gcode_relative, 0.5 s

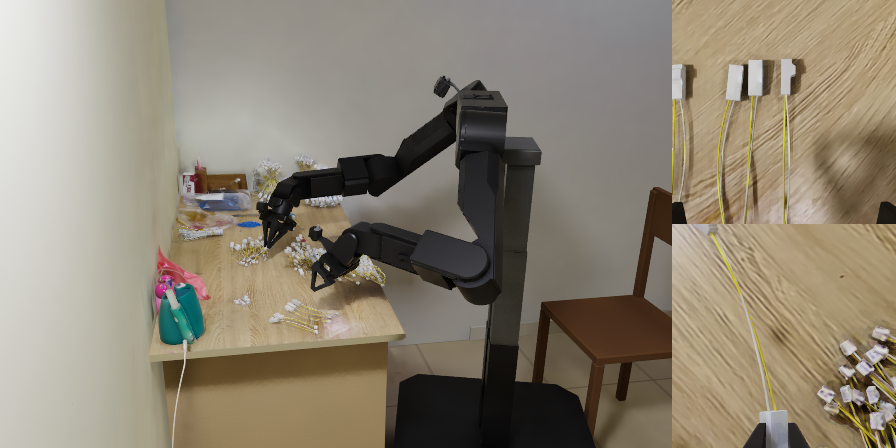R 585 -11 64, 27 52 -81, 89 -45 1, 9. L 370 280 92, 52 -23 -82, -41 -91 0, 78. Camera 123 1777 798, 13 -93 -34, -99 -14 0

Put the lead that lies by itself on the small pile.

T1 G91 G1 X22.5 Y-71.6 Z0.7 A-0.3 B0.2 C-8.1 S0.0
T2 G91 G1 X-0.8 Y0.7 Z0.2 A0.1 B0.2 C-0.2 S79.6
